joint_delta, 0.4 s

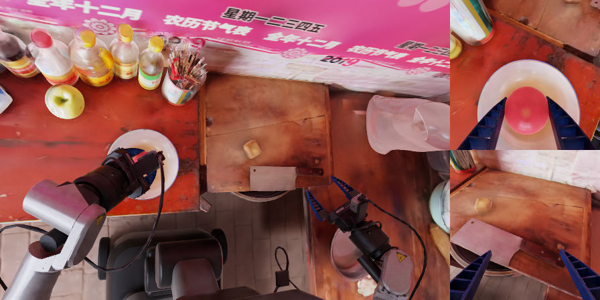R joints 35 -29 -33 -108 82 -56 16, 254 -410 95, 76 32 -56, 39 -92 1, 102. L joints -2 37 -6 -121 -123 -72 -55, 342 143 87, 34 -54 -77, -85 -53 0, 56. Camera 300 200 863, 9 -34 -94, -3 -94 34

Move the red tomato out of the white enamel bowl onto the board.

L490506487507503511493497
